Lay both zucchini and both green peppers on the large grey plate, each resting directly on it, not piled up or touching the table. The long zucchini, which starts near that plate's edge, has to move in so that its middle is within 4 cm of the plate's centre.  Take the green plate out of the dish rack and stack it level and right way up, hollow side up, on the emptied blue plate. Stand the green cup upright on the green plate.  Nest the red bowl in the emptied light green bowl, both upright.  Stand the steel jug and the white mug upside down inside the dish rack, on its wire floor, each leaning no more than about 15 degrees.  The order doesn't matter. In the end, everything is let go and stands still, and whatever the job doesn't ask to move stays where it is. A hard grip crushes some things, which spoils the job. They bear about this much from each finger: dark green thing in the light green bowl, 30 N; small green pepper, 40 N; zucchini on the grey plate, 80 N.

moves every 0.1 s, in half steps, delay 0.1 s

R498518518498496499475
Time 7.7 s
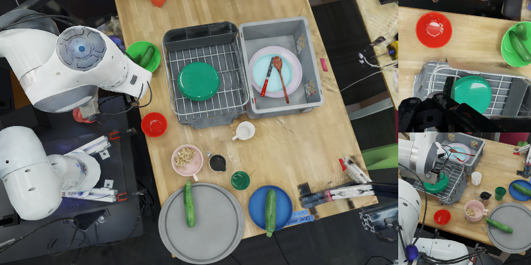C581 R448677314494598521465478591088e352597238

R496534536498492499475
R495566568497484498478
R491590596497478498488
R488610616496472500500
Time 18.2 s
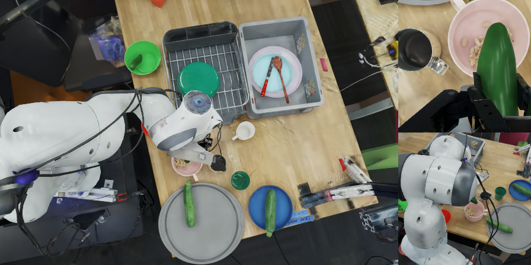C581 R494736267492597476402497519037e415594256

R598500342484474495500
R601510344486474496500
R606520344486472496500
R606536347486472496500
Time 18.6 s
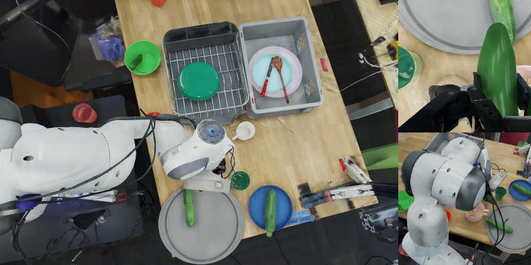C581 R506735242496595469400498508037e420596251

R606548347486472496500
R603572357489474495500
R600592365489474495500
R592622381489476495500
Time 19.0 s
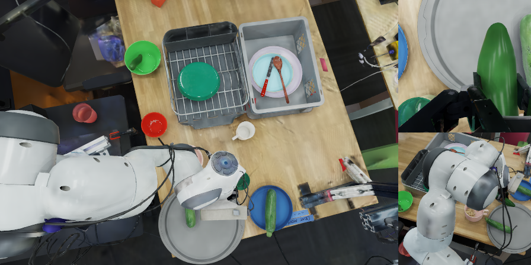C581 R517742219500593463400499497037e431603245

R587644397490478496500
R573650426492482497500
R562648447493486496500
R552618471494490494500
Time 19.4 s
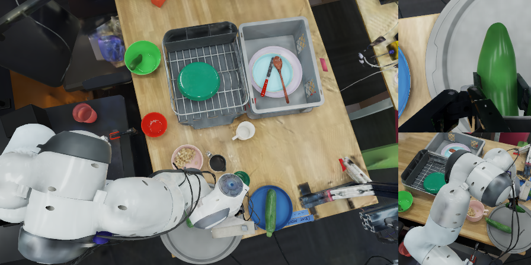C581 R524761205501592460401497490037e445615240

R544588487495494492500
R537556498496496491500
R534534503496496491500
R528518504496496491500
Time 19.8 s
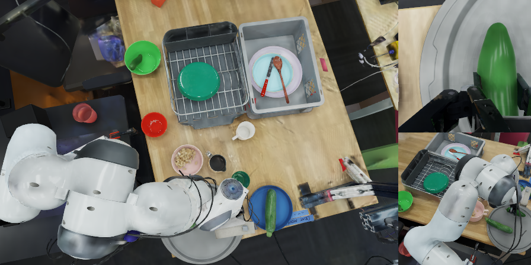C581 R526773203501592460401496488037e452624239

R524508503496496491500
R522504502496498491500
R521504504498498492500
R518504505497498493500
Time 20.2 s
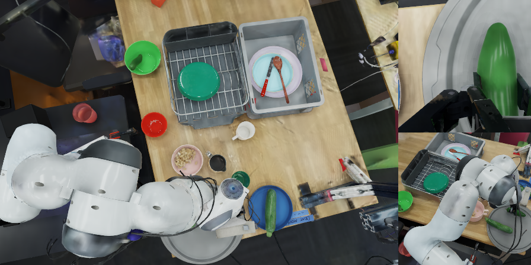C581 R527773203502591459401497488037e453625239

R518506505497498493500
R514506504497498493515
R510506504499500494515
R506504502499500497513
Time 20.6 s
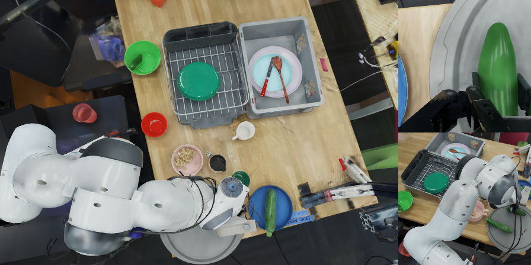C581 R529774203505591459401499487044e454626240

hold
hold
hold
hold
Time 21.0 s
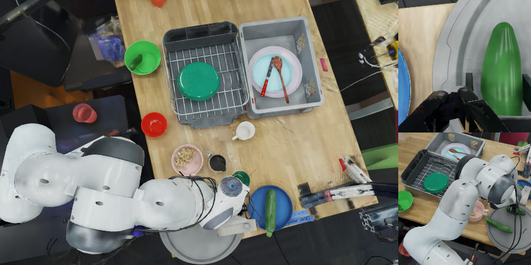C581 R530774203506591458401500487052e454626240

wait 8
R494470501
R489440502503500502500
R458402511512500503524
R421374521523500505524
R368366532537500509521
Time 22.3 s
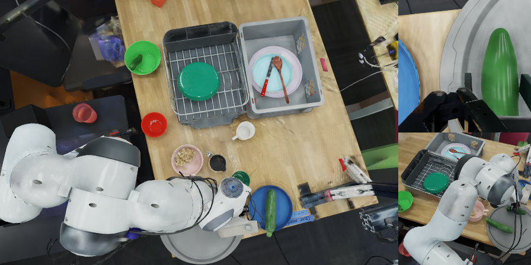C581 R530769203507591460401502487059e450622239

R330368544545500512512
R309380551549498512500
R301392556550496511500
R325428552542494508500
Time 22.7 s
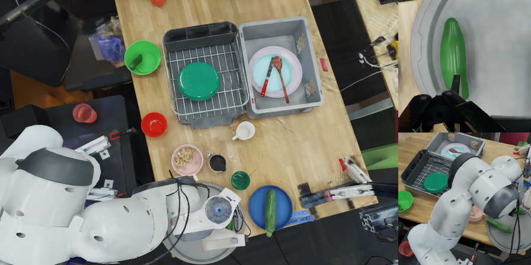C581 R510751208503599484401501490075e431605233

R348458546533494507500
R390498535522494507500
R428526528514494504500
R458524521508494503500
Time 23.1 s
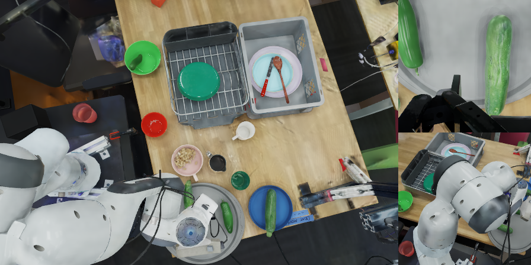C581 R493748212500600497401500489075e419597234

R478516517507494500500
R488506511506496499500
R490502508506496499500
R490500508
